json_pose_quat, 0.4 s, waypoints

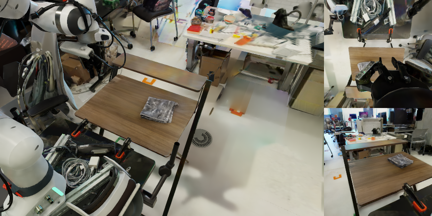R 439 85 352, -11 -3 -99, -6 100 -3, 42. Camera -90 -563 946, 60 35 -71, 50 -87 -1
{"arm": {"position": [0.439, 0.085, 0.352], "rotation": [0.058, 0.030, -0.998, 0.015], "gripper": 0.042}}

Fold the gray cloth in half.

{"arm": {"position": [0.569, 0.029, 0.246], "rotation": [0.021, 0.081, -0.996, 0.005]}}
